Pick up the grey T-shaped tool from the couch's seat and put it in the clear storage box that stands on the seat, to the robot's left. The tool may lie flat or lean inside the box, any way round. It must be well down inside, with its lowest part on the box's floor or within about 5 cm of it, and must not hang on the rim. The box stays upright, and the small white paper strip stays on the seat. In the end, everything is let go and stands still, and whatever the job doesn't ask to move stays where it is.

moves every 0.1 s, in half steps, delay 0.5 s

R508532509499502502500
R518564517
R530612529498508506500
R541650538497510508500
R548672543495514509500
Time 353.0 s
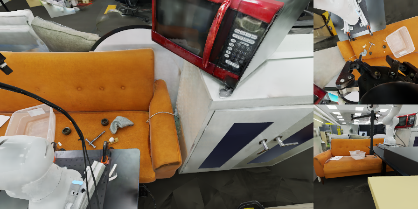C552 R369583348516599495405517526087e401509240

R546682542493516512500
R543684539492518514500
R537684537490520515500
R531686535490522515500
R527686534491524518500
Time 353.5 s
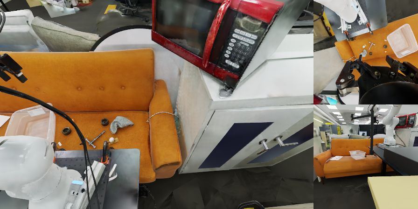C552 R373601352514599494406516529087e401506247

R522688533489524517500
R521690532489526517500
R519694531490526515493
R521698532489524514493
R518698532490522513487
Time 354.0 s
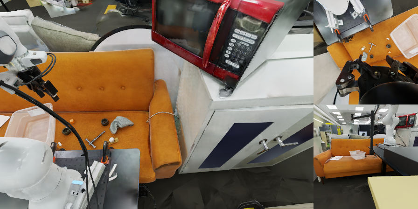C552 R382638359505599488408510539087e400503274

R517700534490522513492
R514704534490522513486
R511706532491520511492
R510708529493518509486
R509710527495514509492
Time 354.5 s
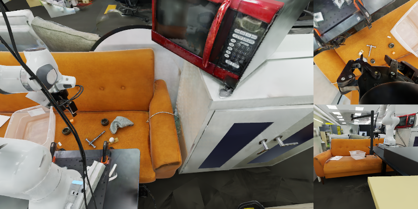C552 R386667362495599484413504550077e405510306

R508708525497510508486
R507708523499504504492
R508688522500500503491
R507668521
R506632518
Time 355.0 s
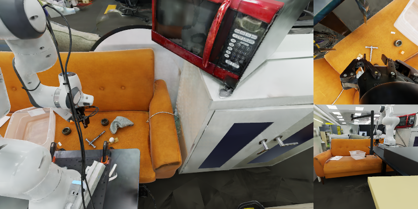C552 R388705364486597479421501561054e412537339

R505602517
R505564517503496500500
R506534515503494500500
R507516513504494498500
R508504509504494498500
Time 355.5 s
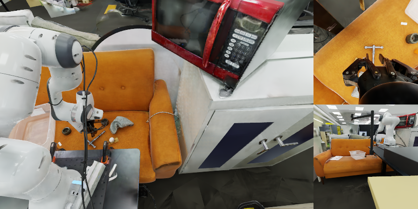C552 R389733365483596478423501564043e415562352

R508502506503494500500
R508502503501494498500
R508502503
R506502502
hold
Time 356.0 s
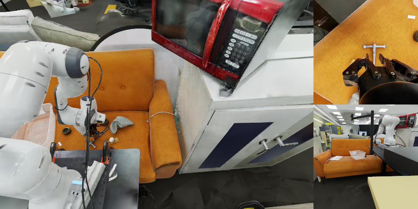C552 R388741367483596479423500564043e415572354

hold
hold
hold
hold
hold
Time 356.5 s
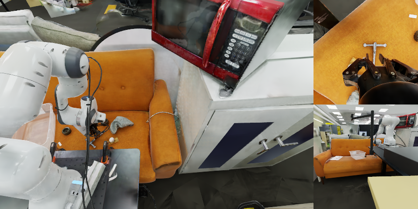C552 R389741367484597480422500562043e414572354

R488508503
R472516506
R470534502
R470548496
R478544495
R485546493
R490542497500506500500
R493536499501508498500
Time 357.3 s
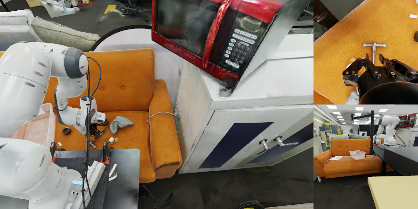C552 R387742368484597480420500561043e413574354

R494532501501506498500
R493528502501506498500
R493526502501506498500
R493518502503506500500
R493516502503506500500
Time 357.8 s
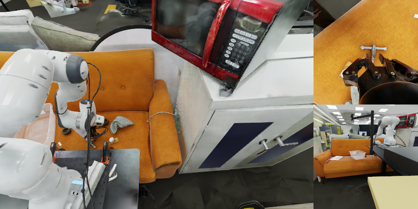C552 R385750366484596478420500560043e411581355

R494516501501506498500
R494514501501506498500
R496514502501506498500
R496510502501506498500
R498506503501506498500
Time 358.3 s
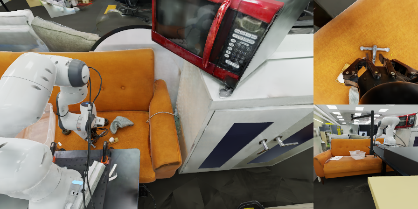C552 R384754365484596478420500560043e410585355

R498504503501506498491
R498502503501506498491
R498502503501506498494
hold
hold
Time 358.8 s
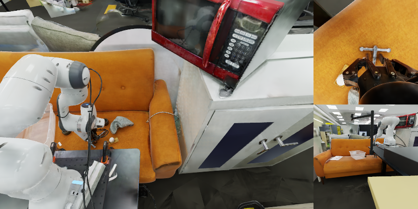C552 R384755365484596478420500560043e410586355

hold
hold
hold
hold
hold
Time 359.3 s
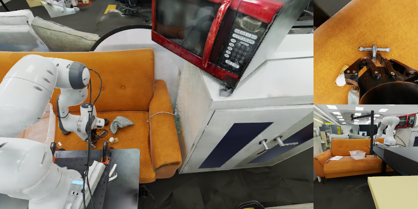C552 R383756366484597479421500561034e410587355

R500500500500500500492
R500500500500500500492
R498500499500500500494
hold
hold
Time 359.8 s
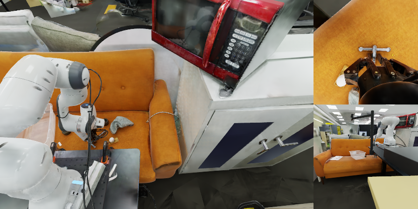C552 R383756366484597479422500562034e409587355

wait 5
R500498500500500500474
R500498500500500500474
R500498500500500500477
R500498500500500500483
R500498500500500500483
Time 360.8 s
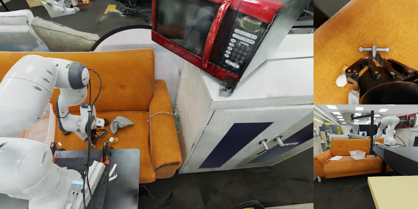C552 R383756366484597479422500562024e409587355

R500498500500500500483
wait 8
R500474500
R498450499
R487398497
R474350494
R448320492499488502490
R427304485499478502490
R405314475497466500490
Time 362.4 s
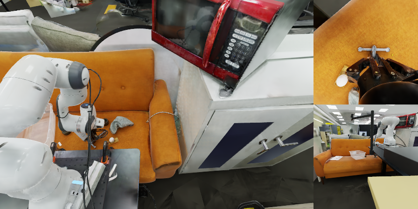C552 R383754366484597480422500562017e409582355

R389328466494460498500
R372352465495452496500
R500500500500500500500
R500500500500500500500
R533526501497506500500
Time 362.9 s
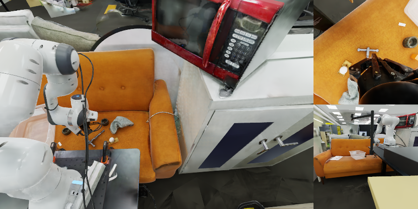C552 R373731368484597482417496556000e404566353

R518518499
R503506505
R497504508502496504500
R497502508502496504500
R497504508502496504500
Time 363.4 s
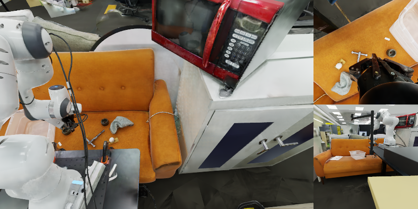C552 R363720366487597480412498548000e395552348

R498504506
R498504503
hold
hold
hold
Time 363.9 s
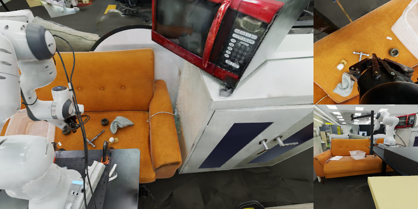C552 R363720366487597480412497547000e397553349

hold
hold
hold
hold
hold
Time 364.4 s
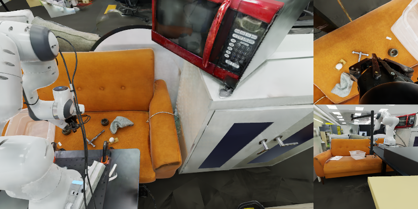C552 R363720367485597480411496546000e398553349

R529512505500504497522
R557526512500508497522
R592552517501518496540
R615574523502526494531
R607592519501524496523
R587600516501520496514
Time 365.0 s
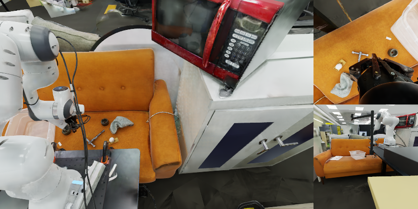C552 R363720367485597480411496546003e399555350

R551592513500512497505
R525580510501506498500
R508554509
R502532507
R503514505
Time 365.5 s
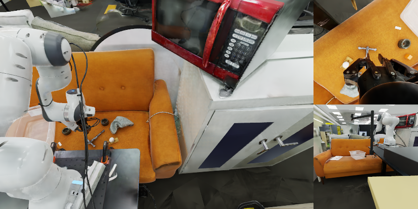C552 R382732370486597483419498558044e406563352

R503504505
R505502504
R506502502
R504502501
R504502498
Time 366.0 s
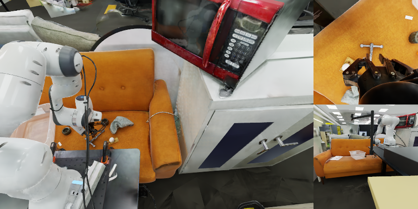C552 R383741370485597483420498560043e409572354

R504502498
hold
hold
hold
hold
hold
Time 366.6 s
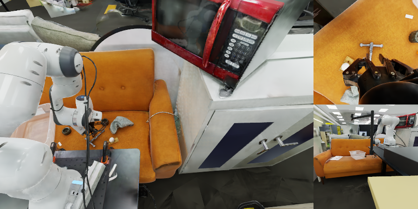C552 R384741371485598484420498559043e409572354

hold
hold
R495524496
R492546491
R492548491
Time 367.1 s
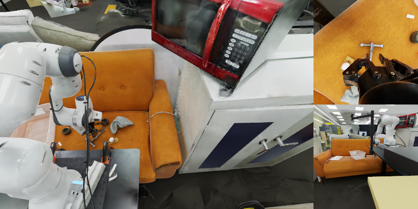C552 R384741371486598484419498559043e408574354

R492554491500502500500
R491552495
R493546499
R493536502
R495530503
R496524502
R496522502
R496518502
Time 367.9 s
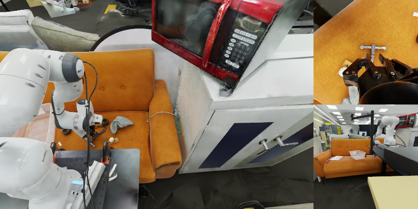C552 R383749368486597482419499559043e407580355

R496518502
R496518502
R496516502
R496514502
R499510502
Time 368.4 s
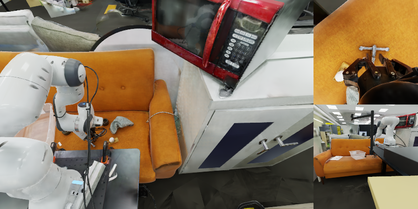C552 R382754368486597483419499559043e406585355

R499506502
R500504503501502498492
R500504503501502498492
R498502503503502500494
R495502503
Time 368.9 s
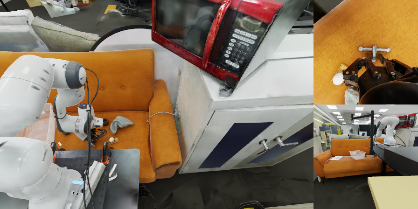C552 R382756368486597483419499559043e406587355

R496502502
R496502502
R496502502
R497502500
hold
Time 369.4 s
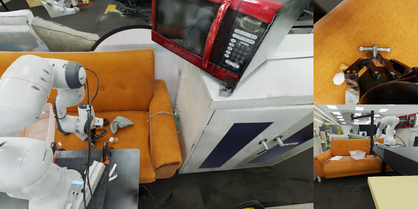C552 R382756368486598483419499559035e406587355

hold
R497502500500502500491
R497502500500502500491
R494502501500502500494
R494496501
R494496501
R494496501
R494496501
R496496499
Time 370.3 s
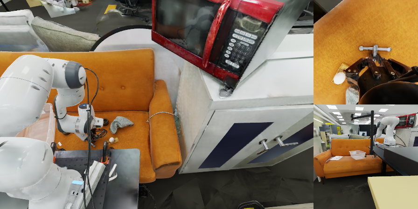C552 R383756368487598483420499560026e406587355

R496496499
R494496501
R494496501500502500474
R494496501500502500474
R496494499502502501478
R497488498502502501483
R497488498500502500483
R497488495499500502483
R497488495
R497488495
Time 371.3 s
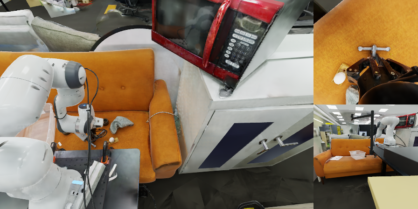C552 R383756368487598483420499560017e406587355

R497488495
R497488495
R497488495
R497488495
R498488496
R498488499
R500492500
R500494500
hold
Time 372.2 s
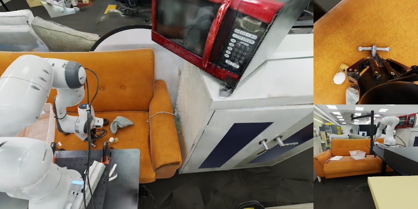C552 R382756368486598483420499560017e406587355

hold
hold
hold
hold
hold
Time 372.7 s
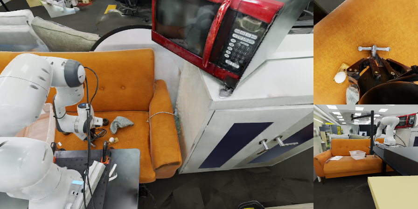C552 R382754368486598483420499560017e406585355

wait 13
R500496500
R500488500
R500472500
R499456502
R487404500
R475358496
R452326493498492499490
R436308485498482496490
R412314479497472495490
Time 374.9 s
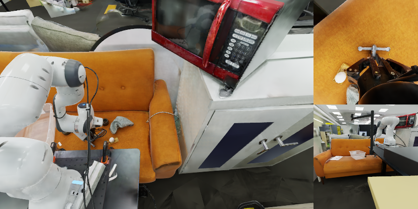C552 R382753368486598483420499560017e406582355

R394328472498464493490
R374352472501458493490
R364374471501454493490
R355398474502450491490
R351418478502446491490
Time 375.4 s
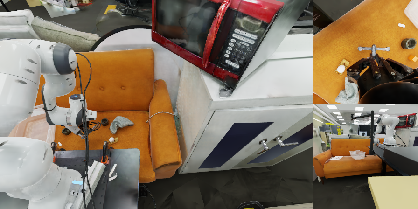C552 R372731370485597483415496552017e401565352

R345438486503446492490
R341454494505446494490
R336472500505448494490
R334484500504450495490
R331500503504454495490
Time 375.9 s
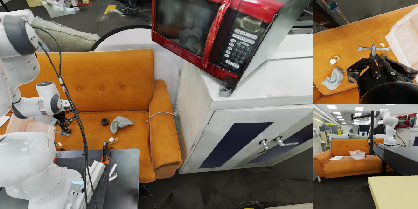C552 R345710365492597478402497521017e384546342

R328518504504458495490
R346532508504468495490
R360542509502476497490
R390542512504486498490
R414540515504494498490
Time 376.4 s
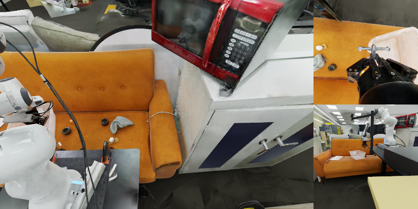C552 R311702361502598478401498483017e367547334

R446532516
R468522515
R483514512
R490508510
R491506508
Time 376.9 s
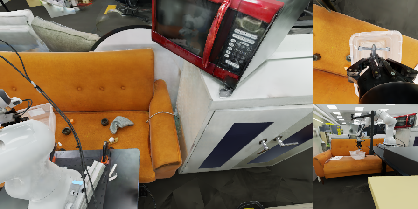C552 R290705360505598478404499471017e358555332

R492504507
R493506505
R494506501
R497504500
hold
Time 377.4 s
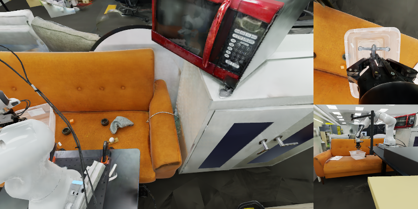C552 R287707361505598479405499470017e355560332

R503500502
R505498504
R503498502
hold
hold
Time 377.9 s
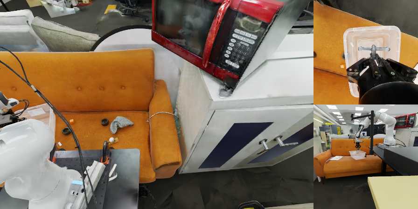C552 R286708361506598480404500471017e355561332

hold
hold
R501532496
R499568494
R499614492
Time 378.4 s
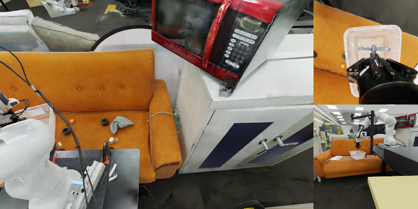C552 R287709361507598480404501471017e354565332

R493652492
R488676498
R482686503502500507490
R480664509502500507490
R478638515504500508490
R476602517504500508490
R477574520504498508490
R479552517504498508490
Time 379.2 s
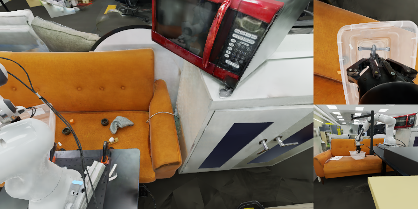C552 R289733358510597478404503471017e351580331

R483538515502496507490
R488524511501496506490
R494516508501496506490
R496512505499496504490
R498508503499496504490
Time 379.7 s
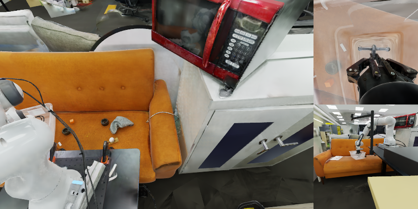C552 R288748359509597479404503473017e350597330

R498508503499494504490
R499508502499494504490
R499508502
R499506502
R499504502
